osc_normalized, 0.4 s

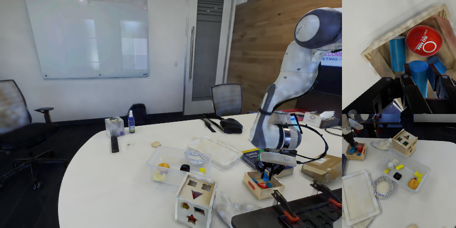R 392 -70 80, -1 -4 -100, 61 79 -4, 30. Camera -149 614 669, 89 -29 -34, -30 -95 2

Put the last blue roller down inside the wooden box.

[-0.010, -0.001, -0.084, 0.000, 0.000, 0.000, 1.00]
